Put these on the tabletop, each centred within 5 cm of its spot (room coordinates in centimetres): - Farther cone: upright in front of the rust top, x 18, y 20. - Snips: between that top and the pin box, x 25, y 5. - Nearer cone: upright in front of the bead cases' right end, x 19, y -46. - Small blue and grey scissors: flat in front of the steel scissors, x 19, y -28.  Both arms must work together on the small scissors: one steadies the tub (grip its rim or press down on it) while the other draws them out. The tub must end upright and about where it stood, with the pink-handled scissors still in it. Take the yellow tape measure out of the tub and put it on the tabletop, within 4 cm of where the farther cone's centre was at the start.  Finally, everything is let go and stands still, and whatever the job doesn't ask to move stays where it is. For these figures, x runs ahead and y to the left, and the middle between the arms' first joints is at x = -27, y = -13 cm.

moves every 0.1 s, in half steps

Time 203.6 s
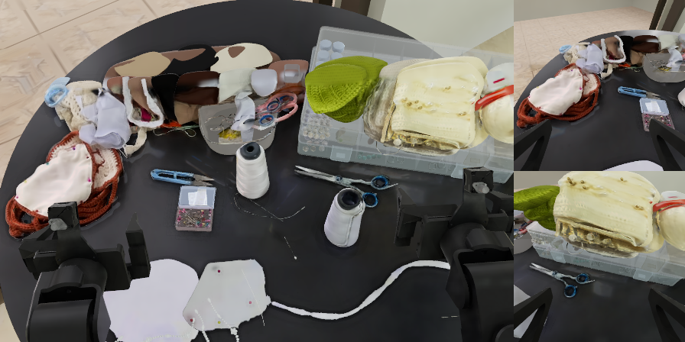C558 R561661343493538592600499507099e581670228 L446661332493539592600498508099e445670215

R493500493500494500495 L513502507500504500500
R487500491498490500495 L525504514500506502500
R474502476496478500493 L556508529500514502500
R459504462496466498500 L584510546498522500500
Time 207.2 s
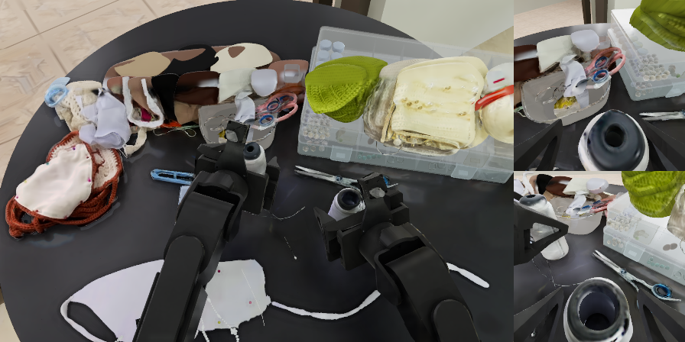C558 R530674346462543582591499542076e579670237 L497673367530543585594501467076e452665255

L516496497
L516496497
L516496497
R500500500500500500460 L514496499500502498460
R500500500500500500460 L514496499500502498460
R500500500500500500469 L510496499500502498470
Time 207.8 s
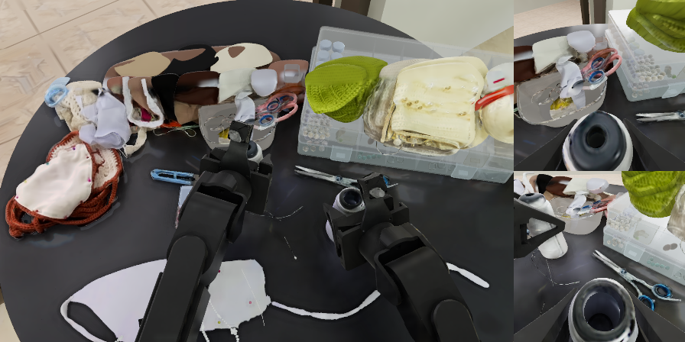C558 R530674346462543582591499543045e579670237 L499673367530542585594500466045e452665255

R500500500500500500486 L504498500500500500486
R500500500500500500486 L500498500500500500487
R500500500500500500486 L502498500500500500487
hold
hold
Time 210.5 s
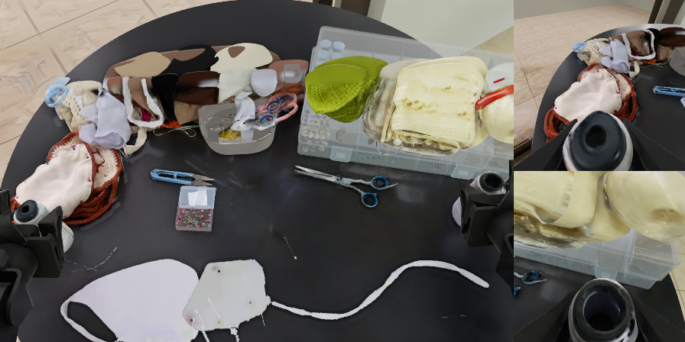C558 R582673353491542590600500510045e595666233 L423669338502541591600498499045e418660218

R516502495 L446538477496494504490
R516502495 L469528485
R516500495 L479522488
R514500497 L483512492
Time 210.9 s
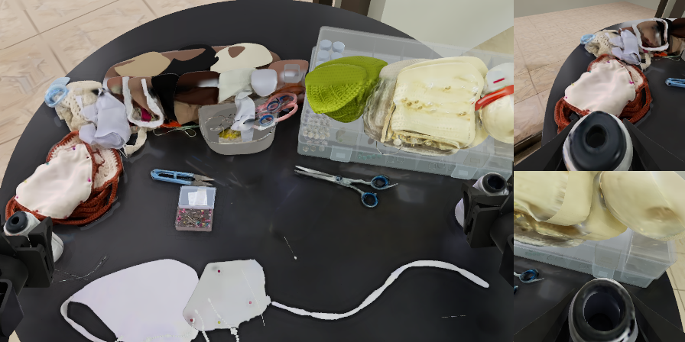C558 R583673352492542590600500509045e596666232 L419673337501541591600498500045e417660216

R508500499 L483508492
R502500498500500500528 L485504493496500502529
R502500498500500500528 L485506493496500502529
R502500500500500500521 L483502492498498504520
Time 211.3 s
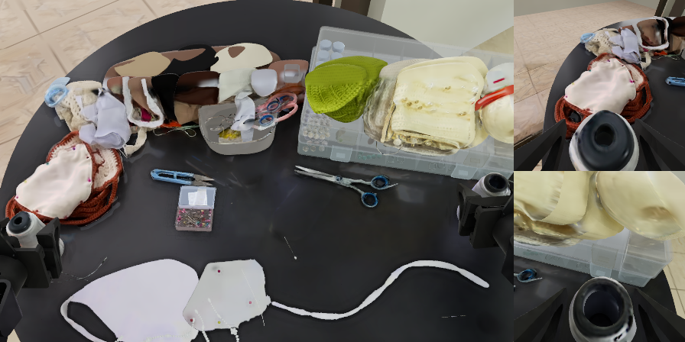C558 R584673352492542590600500509069e596666232 L418673337501542591600498500070e416659216

L487504493
L495504493
L498502498
L496500500
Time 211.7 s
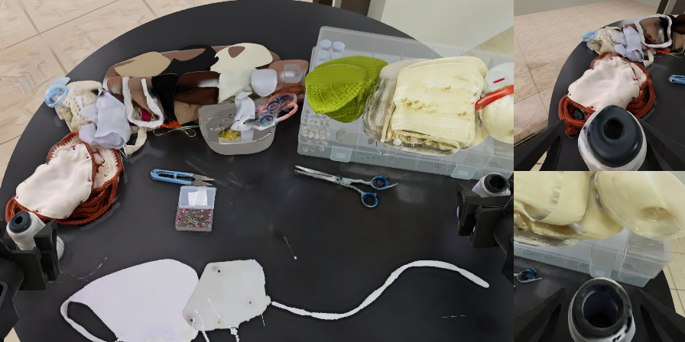C558 R584673352492542590600500509071e596665232 L418673336500542591600499500071e416659215

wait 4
R500490496496500500506 L500488498500500500507
R501480494492500499506 L500478498500500500507
R501446490486500499508 L502446496504500500506
R497416488482500496505 L508420497
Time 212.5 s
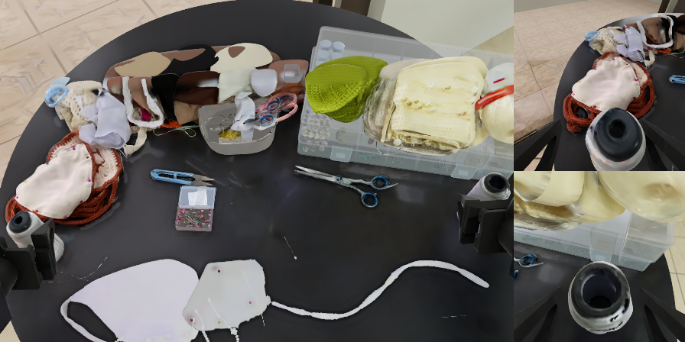C558 R584674348492556582600501509079e597665234 L417669335499545589600499501078e415658216

R481392492482498494496 L527408508506504501491
R460386495478496496500 L546412520506504501490
R422408497478494496493 L578432549506512497478
R390434500476492496500 L608458568505522494484
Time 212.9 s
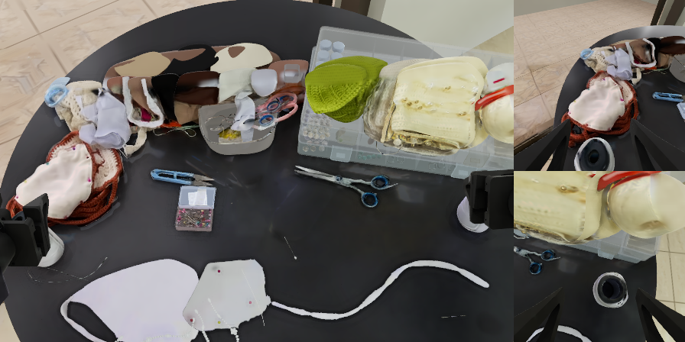C558 R579659345496575566600498508072e599662247 L424656340502544590600500497056e414658223

R363462504476488496492 L621494581499532490476
R341474510480484498493e570414641 L621518587495538488484
R340488518487478493490e610368664 L611530590491538485476
R377502523491470465494e589352672 L610530592489540485484
